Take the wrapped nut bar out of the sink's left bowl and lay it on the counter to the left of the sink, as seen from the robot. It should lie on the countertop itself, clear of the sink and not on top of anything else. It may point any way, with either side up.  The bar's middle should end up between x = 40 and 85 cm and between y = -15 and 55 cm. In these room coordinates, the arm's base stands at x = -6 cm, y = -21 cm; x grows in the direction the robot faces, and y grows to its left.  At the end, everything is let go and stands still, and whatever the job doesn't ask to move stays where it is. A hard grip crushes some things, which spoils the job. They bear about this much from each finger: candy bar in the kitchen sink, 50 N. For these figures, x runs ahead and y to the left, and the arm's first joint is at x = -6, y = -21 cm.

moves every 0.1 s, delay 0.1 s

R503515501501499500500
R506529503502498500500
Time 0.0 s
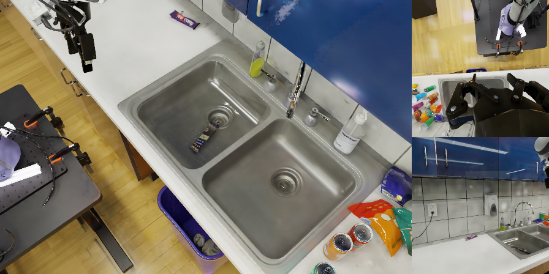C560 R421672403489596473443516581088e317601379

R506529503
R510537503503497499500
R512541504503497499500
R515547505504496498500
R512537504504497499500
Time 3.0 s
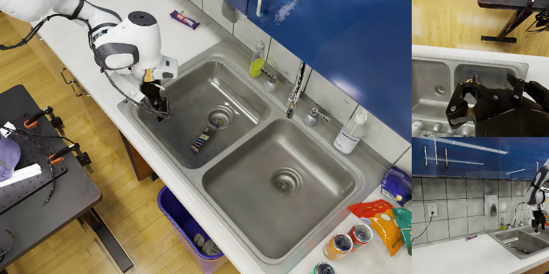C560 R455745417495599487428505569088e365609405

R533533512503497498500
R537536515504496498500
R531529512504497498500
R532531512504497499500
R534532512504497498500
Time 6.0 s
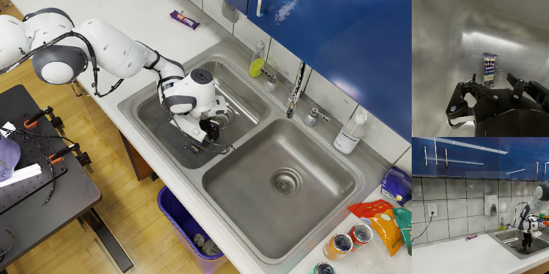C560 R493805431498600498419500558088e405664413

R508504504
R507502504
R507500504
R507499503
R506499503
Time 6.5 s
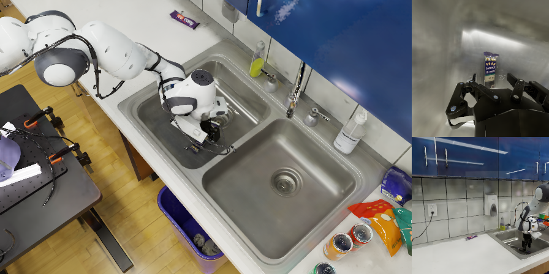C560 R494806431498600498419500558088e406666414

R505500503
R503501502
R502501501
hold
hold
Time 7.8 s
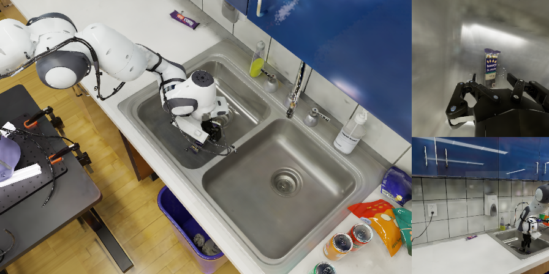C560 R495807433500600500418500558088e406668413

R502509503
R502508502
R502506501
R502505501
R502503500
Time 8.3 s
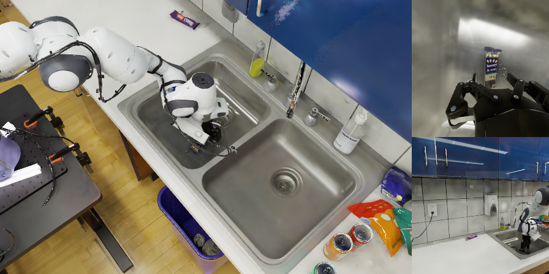C560 R495811434500600501418499557088e406671413

R501502500
R501502500499500500460
R500501500499500500460
R500501500499500500460
R500500499499500500460
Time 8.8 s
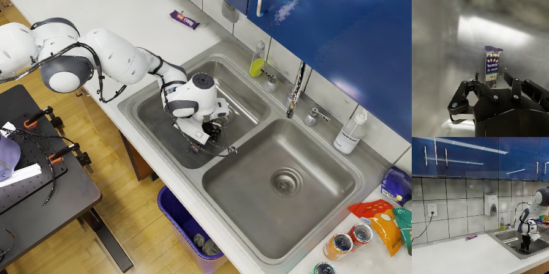C560 R496811434500600501418500557071e407672413

R500500499499500500460
R499500499499500500460
R499500499499500500460
R499500499499500500461
R499500499499500500470
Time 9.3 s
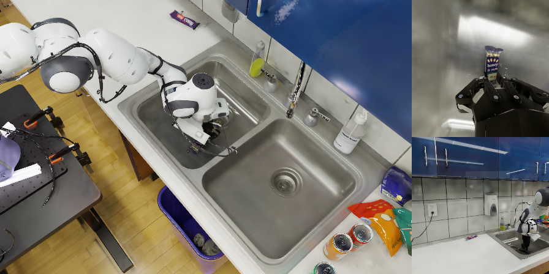C560 R496811434500600501418500557029e407672413

R499500499499500500472
R499500499499500500472
R499500499499500500472
hold
hold
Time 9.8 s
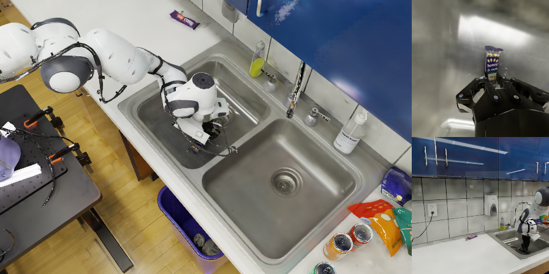C560 R496811434500600500417500556028e407672414

hold
hold
hold
hold
hold
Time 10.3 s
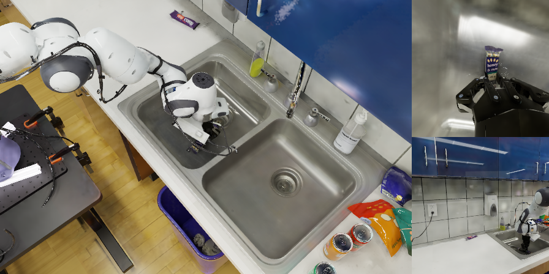C560 R496811434500600500418500557028e406671414

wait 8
R499486499
R498472500
R494451505
R489431512
R478421523
R476436520
R467440525
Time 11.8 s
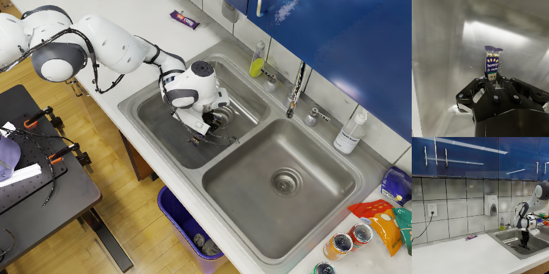C560 R496797437502600500418501557028e404661415

R460448530
R454450537
R453454539
R455459538
R458463535
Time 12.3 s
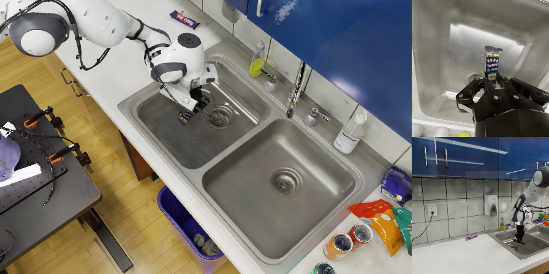C560 R485782450500600500418501557028e396646420

R470473522
R472476521
R473477523
R470476529
R476478524
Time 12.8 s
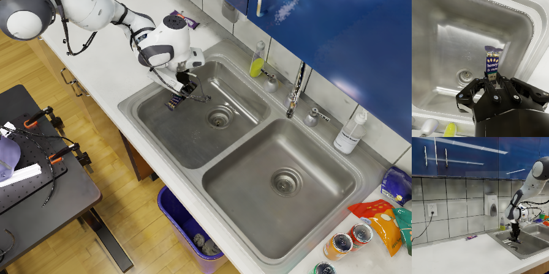C560 R474776461499600499418500557028e390638424

R474478528
R473479529
R470479533
R476481526
R474481528
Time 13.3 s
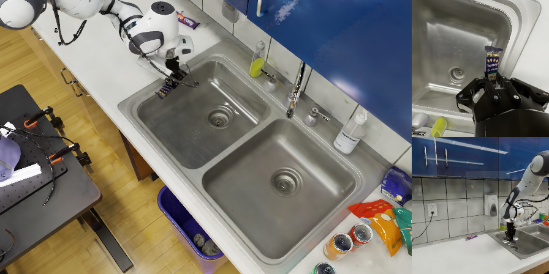C560 R465772472500600499418500557028e384634427

R473481530
R469481534
R475483527
R473484530
R472484531
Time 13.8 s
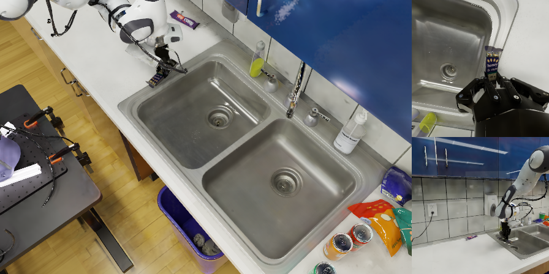C560 R456769482500600499418501557028e379631431

R469484535
R474485529
R472486531
R471487532
R467487535
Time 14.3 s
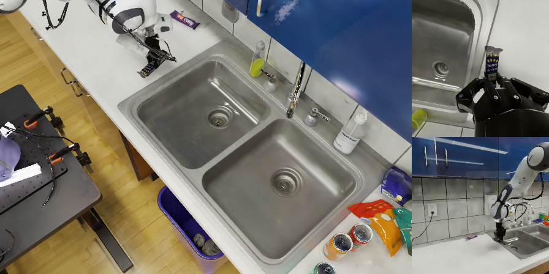C560 R448768493501600499418501557028e375630434

R474488528
R472489530
R472491532
R469492536
R475492530
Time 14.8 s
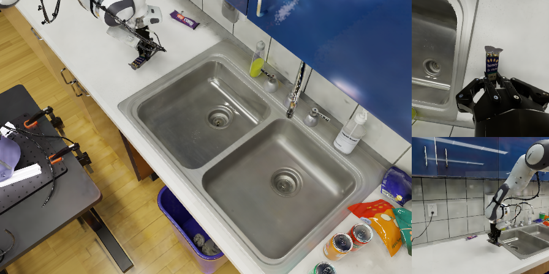C560 R438768503501600499418501557028e372630438

R476499532
R479505531
R481510531
R483512531
R490515527
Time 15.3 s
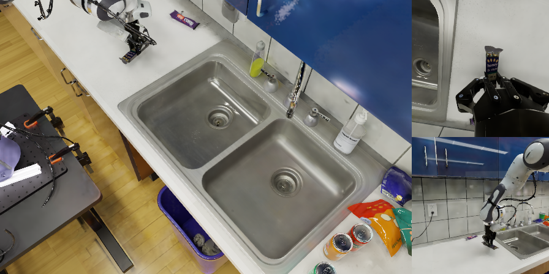C560 R428769511500600498418501557028e368631441

R496515522
R501515519
R503513517503499500490
R503511517503499500490
R503508517503499500490
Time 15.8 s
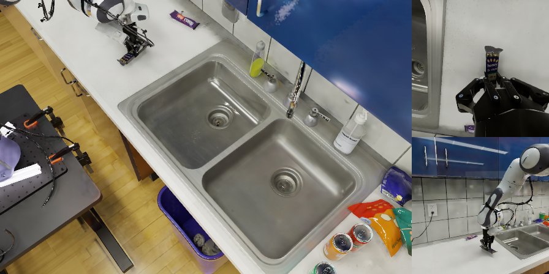C560 R426775514499600497418501557028e369635445

R503507517503499500490
R503506517504499500490
R503506517504499500490
R502504516504499500490
R502502516503499500490
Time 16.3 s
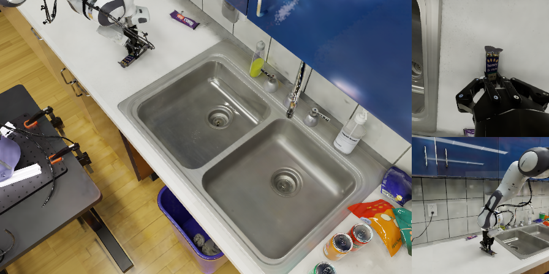C560 R426779514500600497418501557028e370637446

R502501515503499500490
R502501515503499500490
R502501515503499500490
R502500515503499500490
R502500513
R502500509
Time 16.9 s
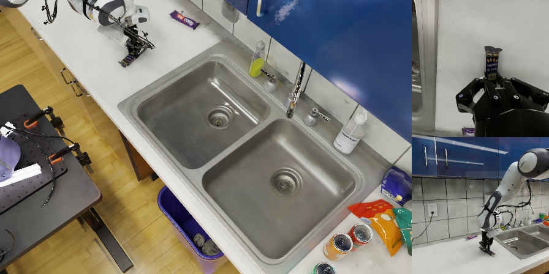C560 R426779516500600498418501557028e370638446

R502500504
R502500500
hold
hold
hold
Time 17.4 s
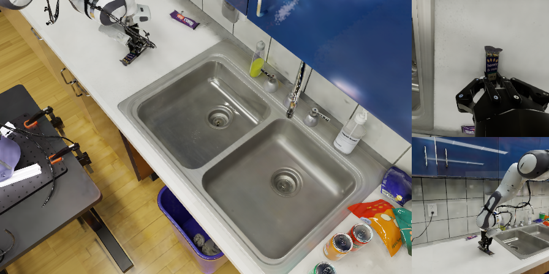C560 R427779518500600500418500557028e371639446

hold
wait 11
R499499499500500500530
R499499499500500500530
R499499499500500500530
R499499500500500500522
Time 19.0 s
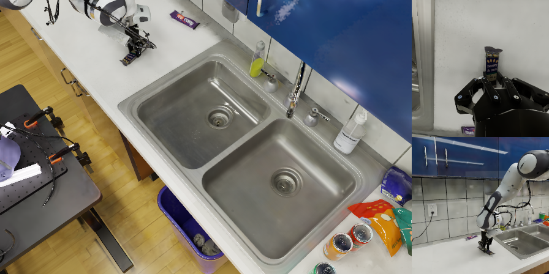C560 R426779518500600500418500557040e371639446

R500497501500500500513
R501497502501500500505
R501497501
R501497501
R501497500
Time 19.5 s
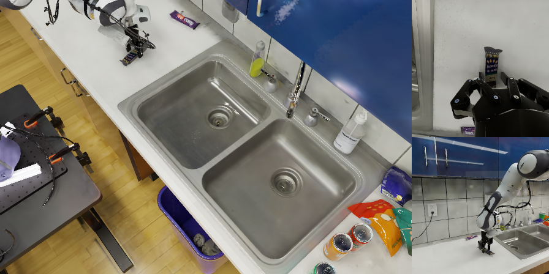C560 R426780518500600500417500556058e371639446

R500498500
hold
hold
hold
R499489499500501500512
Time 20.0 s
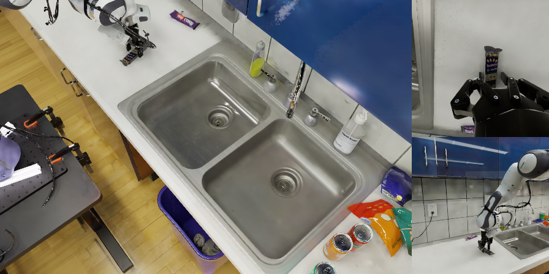C560 R426779518500600500417500556058e371638446

R499477498500501500512
R497456497499501500519
R494439494499501501510
R490427489498501501517
R485422485498501501510
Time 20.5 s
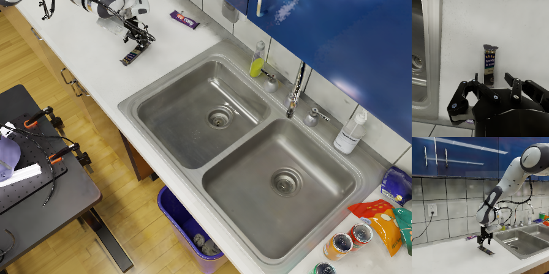C560 R427768519501600501417500556079e368633443

R486444485498501501508
R488468487
R490490490
R493503493
R495506496
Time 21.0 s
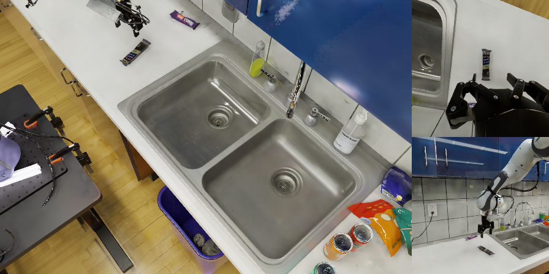C560 R424750516500600501417500556087e363622435

R497503500
R500500502
R501499503
R502499503
R503499502
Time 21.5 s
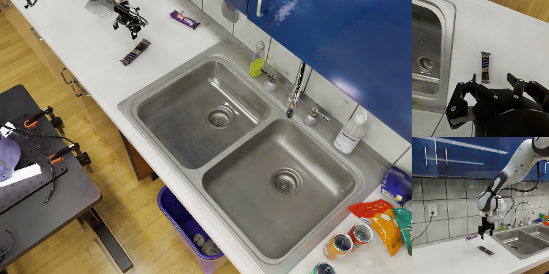C560 R422752515499600500418499557087e362622435

R504499502
R504499502
R503500502
R503501501
R502502500
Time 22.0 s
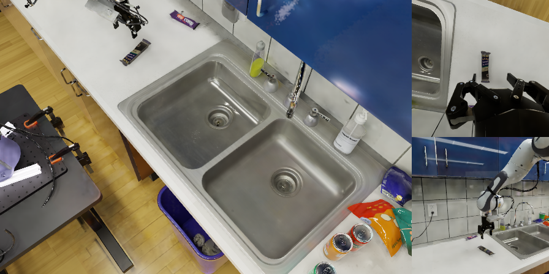C560 R423751516500600500418500557087e362622435

R502503500
R501503500
R501502500
hold
hold
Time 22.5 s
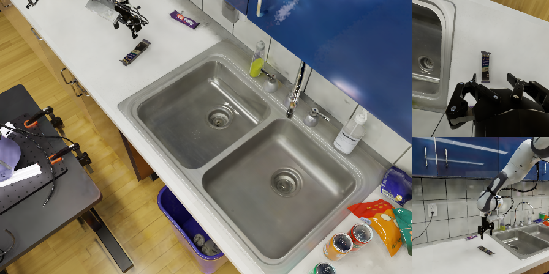C560 R423752516500600500418500557087e363622436

hold
hold
hold
hold
hold
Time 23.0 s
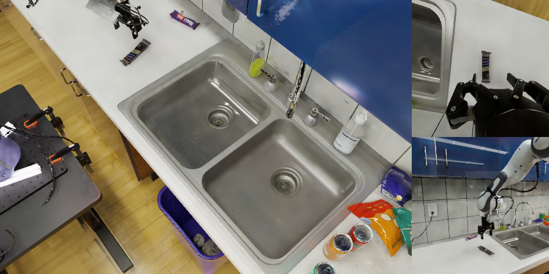C560 R423752516500600500418500557087e363622436

hold
hold
hold
hold
hold
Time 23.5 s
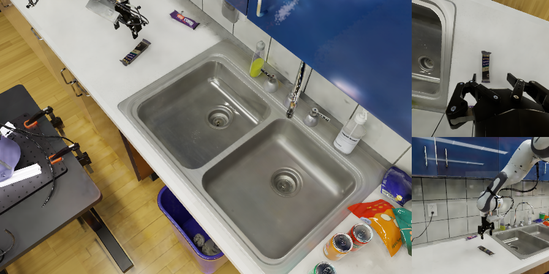C560 R423752516500600500418500557087e363622436

hold
hold
hold
hold
hold
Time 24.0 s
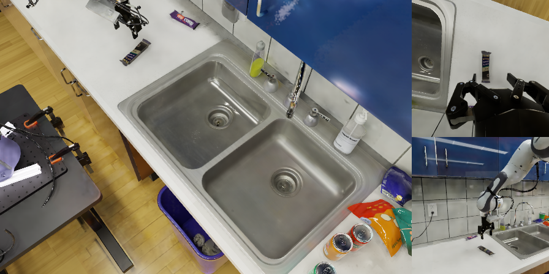C560 R423752516500600500418500557087e363622436

done
